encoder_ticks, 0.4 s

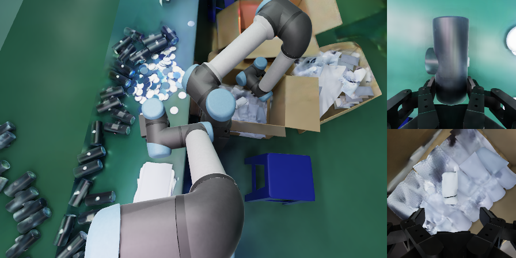R joints -318 -17 115 -187 -90 3, -252 -657 -328, 0 -1 -100, -63 78 0, 85. L joints -257 -73 125 -141 -90 -92, 237 -173 35, 0 0 -100, 26 -97 0, 44. Camera 84 91 928, 2 -31 -95, -100 -7 0
-1568,1851,3351,-83,1027,2082,85,-873,1214,3468,438,1024,1002,44

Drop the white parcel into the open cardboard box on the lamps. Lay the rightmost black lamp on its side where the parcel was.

-1568,1796,3385,-62,1027,2082,85,-873,1190,3464,466,1024,1002,85
